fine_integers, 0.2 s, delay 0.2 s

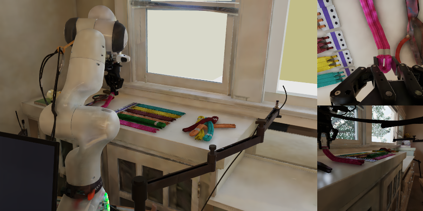R 669 165 64, 2 1 -100, 48 88 2, 30. Camera -790 -459 513, 92 24 -32, 25 -97 1
66948,16487,6361,7672,30313,268,3037

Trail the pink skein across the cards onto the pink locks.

57269,18740,15281,17253,26243,-71,1
